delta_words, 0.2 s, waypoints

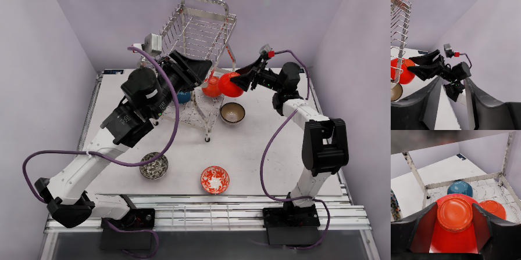R 136 679 648, -88 -7 47, 46 13 88, 49. L 4 451 468, 52 -10 85, 56 -71 -43, 35. Camera 969, -2 86 51, 100 3 0

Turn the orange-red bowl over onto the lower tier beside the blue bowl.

R left 21 down 33 away 7 tipaway 4 cw 1 tipright 6 close 15 L tipaway 0 open 1
